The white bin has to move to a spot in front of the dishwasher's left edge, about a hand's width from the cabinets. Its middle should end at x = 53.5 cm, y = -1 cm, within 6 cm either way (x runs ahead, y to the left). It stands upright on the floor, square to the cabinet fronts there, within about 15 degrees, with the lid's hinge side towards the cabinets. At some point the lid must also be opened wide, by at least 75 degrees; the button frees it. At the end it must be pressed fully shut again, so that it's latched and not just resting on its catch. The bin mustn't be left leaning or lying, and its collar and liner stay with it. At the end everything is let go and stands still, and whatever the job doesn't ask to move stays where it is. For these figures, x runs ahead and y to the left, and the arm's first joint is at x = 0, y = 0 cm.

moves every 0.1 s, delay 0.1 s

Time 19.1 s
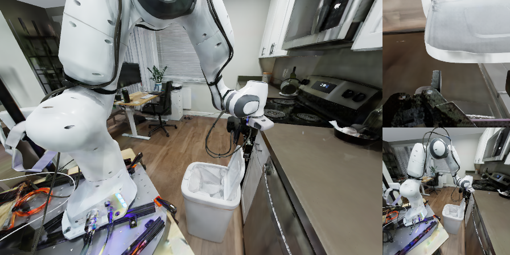C528 R568607380503600499531500595064e480469346

R534575514502497504500
R520579515502497504500
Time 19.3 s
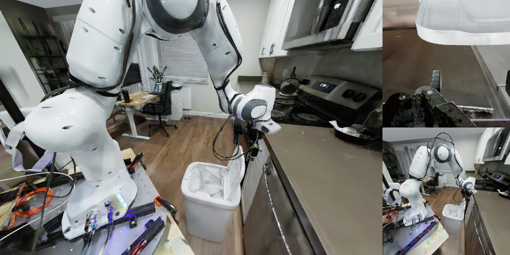C528 R575613380502600499531501595064e486475347

R501564519502497503500
R487547523502497501500
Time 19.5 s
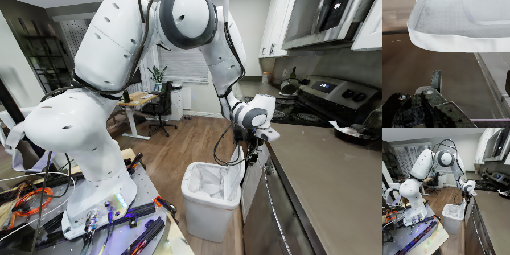C528 R575622381500600498531501595064e490481349

R471527527502497500500
R459513528
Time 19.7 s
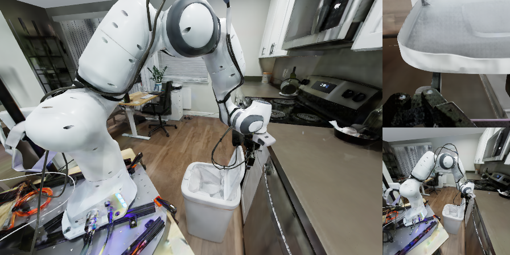C528 R573628383500600499529501596064e492484351

R444508528
R433506528
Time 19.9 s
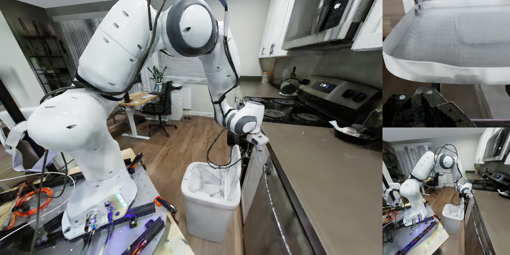C528 R567630388500600499528500596064e490483353

R425511528
R421517528
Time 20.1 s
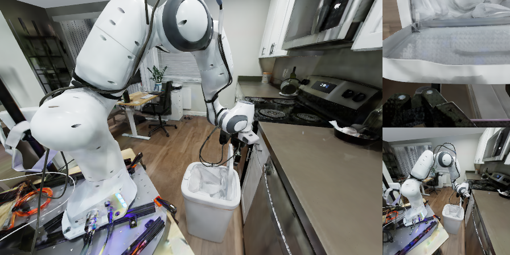C528 R558630392500600500528500596064e487481355

R421528527
R424537526
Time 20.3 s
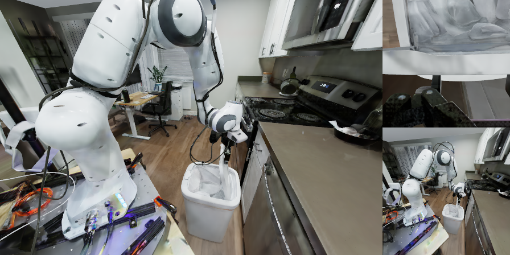C528 R546632397500600500528500596064e483478359

R431547525
R438555524
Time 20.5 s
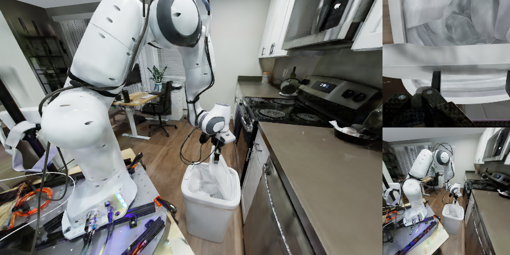C528 R533636401500600500528500596064e481478363

R449565523
R457574521
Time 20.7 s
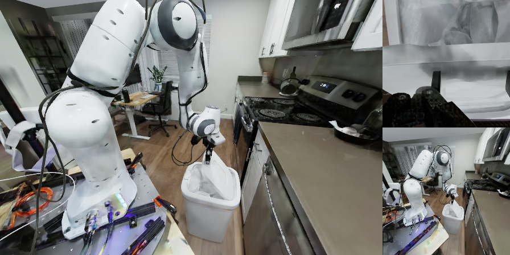C528 R522641405499600500528500596064e479480368

R468579519
R476581517
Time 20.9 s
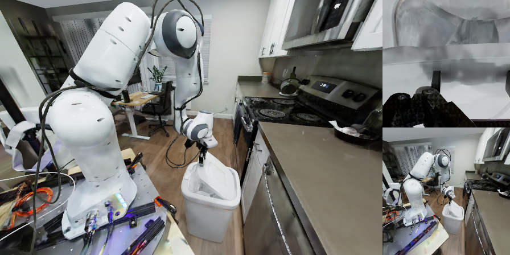C528 R512651408499600500528500596064e479486375

R486578517
R494575517
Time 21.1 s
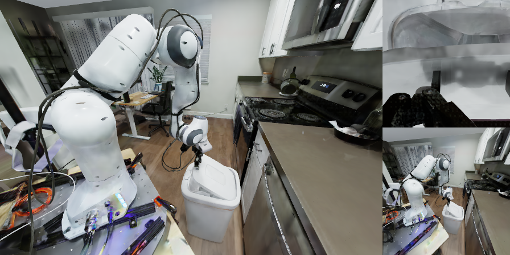C528 R508660410499600500528500596064e479493380

R500567514
R503560511
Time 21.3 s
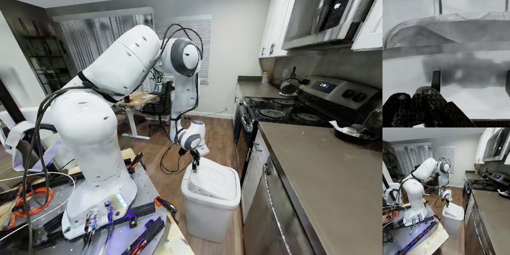C528 R506665412498600500528500596064e480498383

R506551508
R507544506
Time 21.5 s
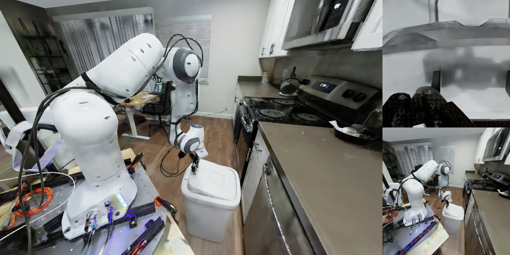C528 R505671413498600500528500596064e480504385

R507539504
R506536504
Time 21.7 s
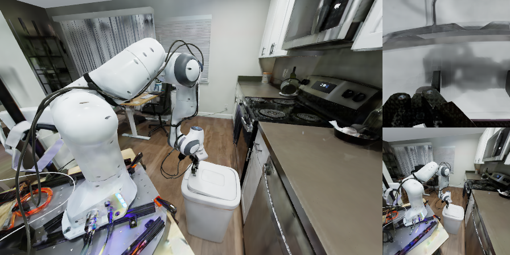C528 R505675413499600500528500596064e481507386

R505535503
R505535503
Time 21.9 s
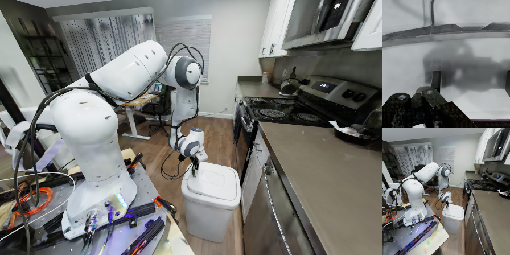C528 R505677413499600500528500596064e481510386

R505531502
R505527502
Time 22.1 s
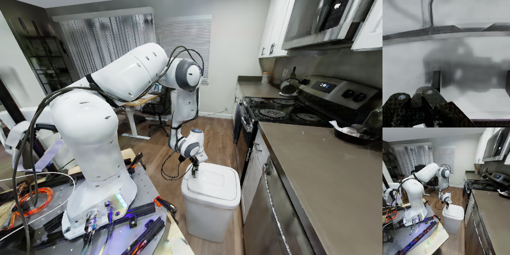C528 R505679413499600500528500596064e482511387

R505523502
R504521502
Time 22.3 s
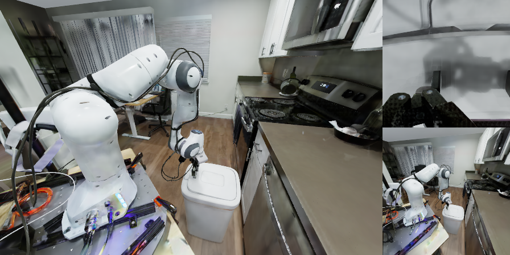C528 R505680414499600500528500596064e482513387

R504520501
R503519501
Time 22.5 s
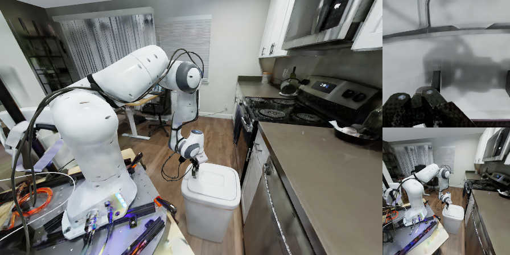C528 R506681414499600500529500596064e482513387

R502516499
R501511499
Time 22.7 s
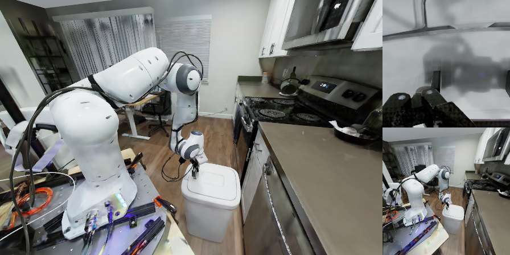C528 R506683414500600500529500596064e481515388

R501507498
R500507497
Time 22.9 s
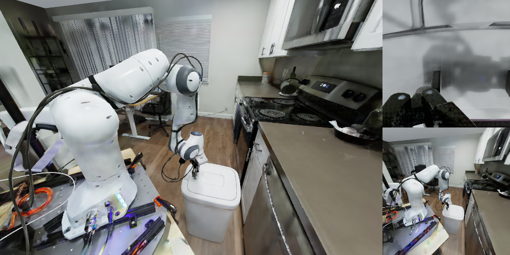C528 R507683415501600501529499596064e481516388

R499507497
R499507497
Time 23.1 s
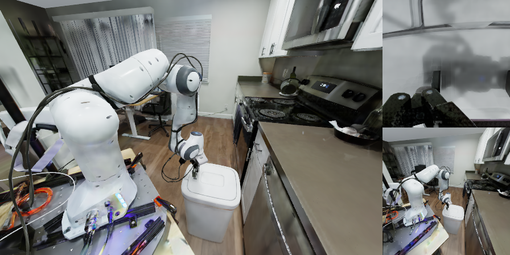C528 R507683415501600501528499596064e481516388

R499507497
R499507497
R499507497
R499507497
R499507497
R499507497
R496494498
R493480498
R488458500
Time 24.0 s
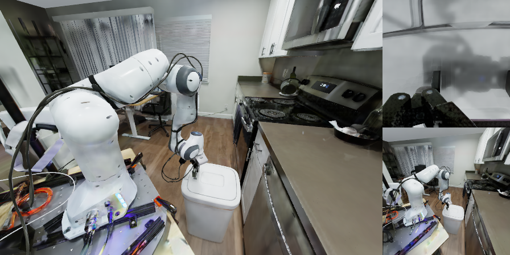C528 R507683415501600501528499596064e481516389

R484436501
R481420500
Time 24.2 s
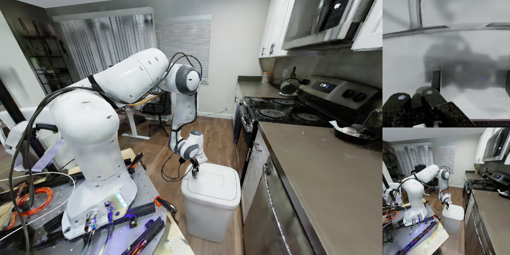C528 R506681416501600501528499596064e480514389

R478411497
R477421492498500503500
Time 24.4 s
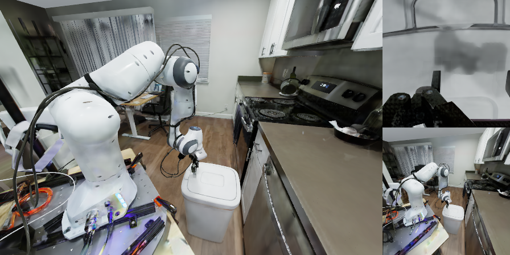C528 R506673419502600503528497596064e478507389

R478433487497500504500
R481453484497500504500
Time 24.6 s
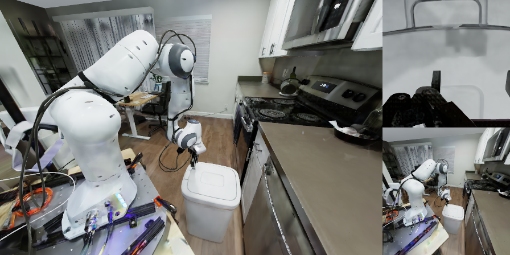C528 R504663420503600503528496596064e475498387

R484469484497500503500
R486480485497500503500
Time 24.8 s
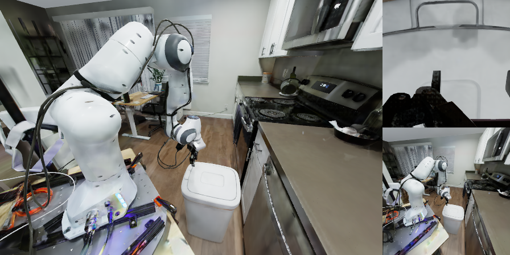C528 R503658420502600503528497596064e473493386

R488485487497500503500
R490486488497501503500
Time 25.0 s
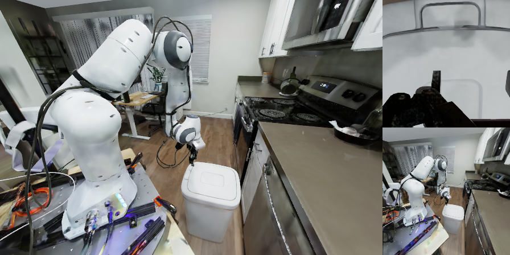C528 R502657419502600503527497596064e472492385

R491486490498501503500
R493486492
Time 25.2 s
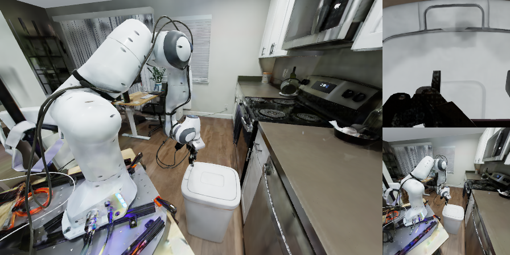C528 R501657417501600502528498596064e472491385

R496487496
R498491498
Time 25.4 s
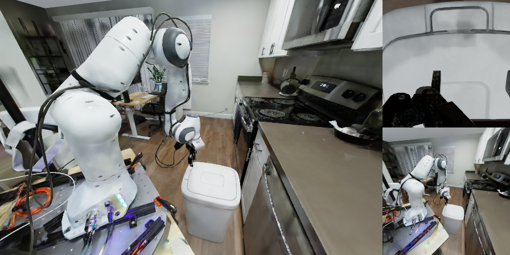C528 R500655416500600500528500596064e471489384

R499496500
R500500500
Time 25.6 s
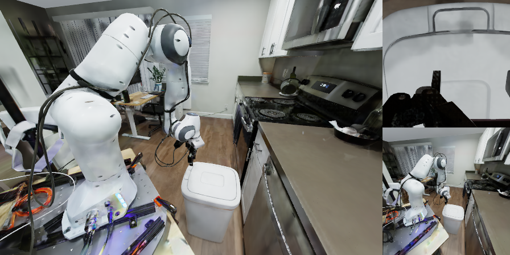C528 R500653416499600500528500596064e471487383

R500503501
R500504502
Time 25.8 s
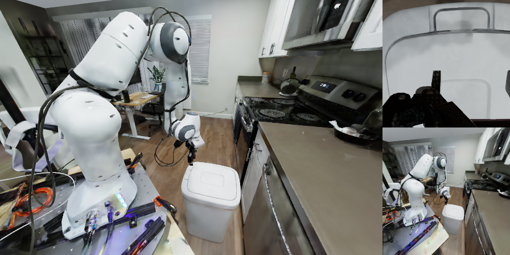C528 R500653415499600500528500596064e471487383

R500504503
R500504503
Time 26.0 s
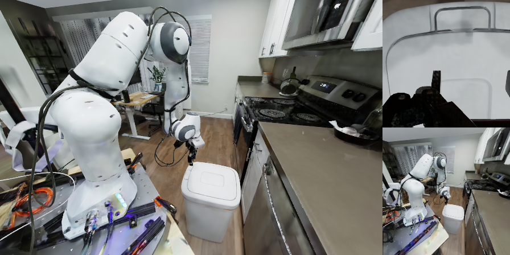C528 R500653415499600500528500596064e471487383

R500504503
R500504503
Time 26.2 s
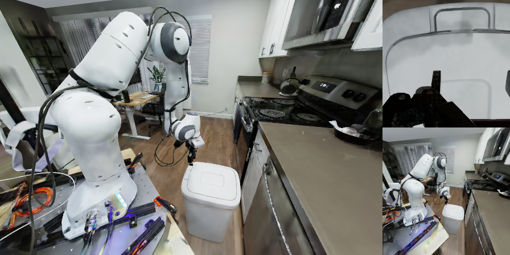C528 R500653415499600500528500596064e471487383

R501504502
R501504502
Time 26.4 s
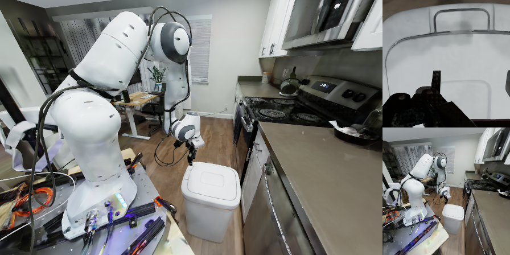C528 R499653415499600501528500596064e471487383

R502503502
R502503502
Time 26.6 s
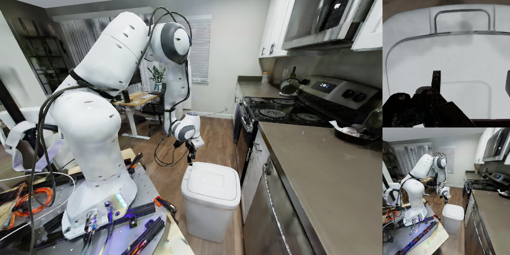C528 R499653415499600500528500596064e471487383

R502502502
R502501501
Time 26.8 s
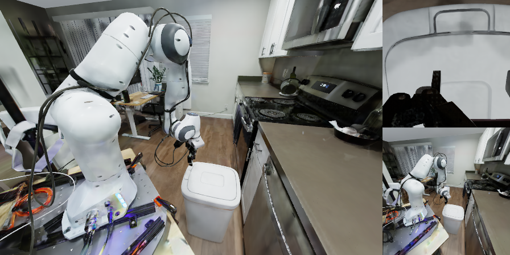C528 R499653416499600500528500596064e471487383

hold
hold
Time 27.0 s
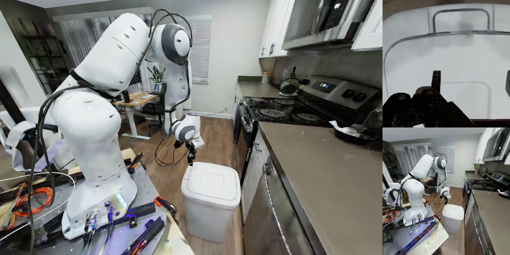C528 R500654416499600500528500596064e472488383

hold
hold
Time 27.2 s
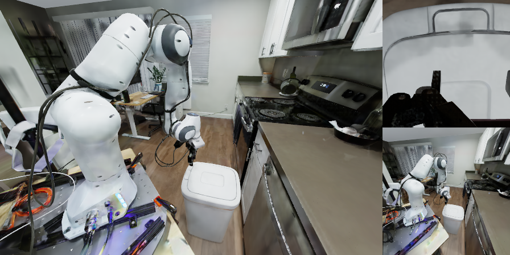C528 R500654416499600501528500596064e472488383

hold
hold
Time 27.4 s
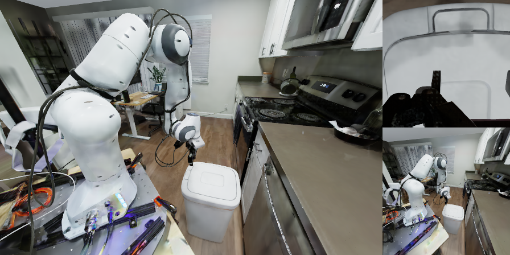C528 R500654416499600501528500596064e472488383

hold
hold
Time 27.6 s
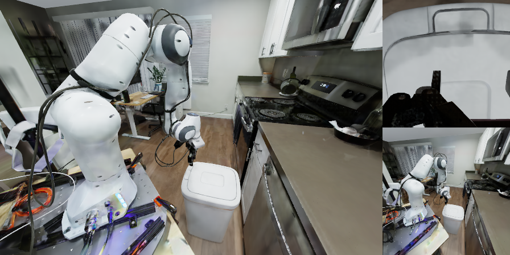C528 R500654416499600501528500596064e472488383

hold
hold
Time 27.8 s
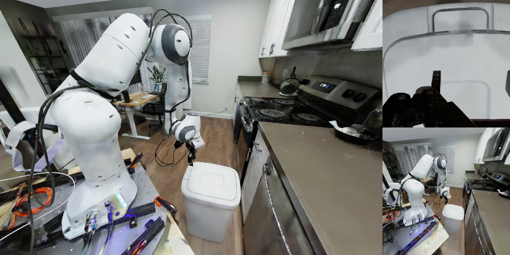C528 R500654416499600501528500596064e472488383

hold
hold
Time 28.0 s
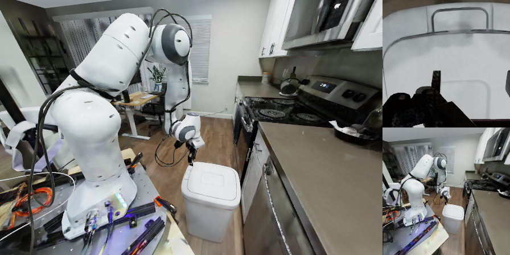C528 R500654416499600501528499596064e472488383

hold
hold
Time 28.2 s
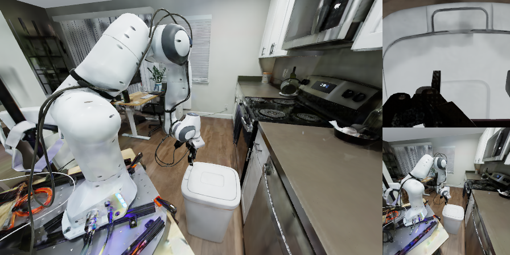C528 R500654416499600501528499596064e472488383

done
